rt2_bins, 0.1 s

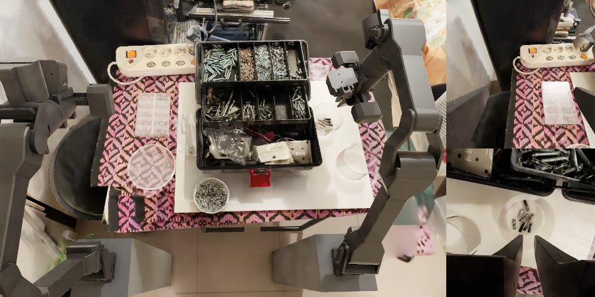R 383 -304 127, -4 18 -98, 99 16 -1, 11. L 349 308 257, 77 -1 -64, -2 -100 0, 86. Camera -20 15 848, 36 -2 -93, -2 -100 1

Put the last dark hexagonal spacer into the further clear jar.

1 128 128 128 128 128 128 216 128 128 128 128 128 128 0
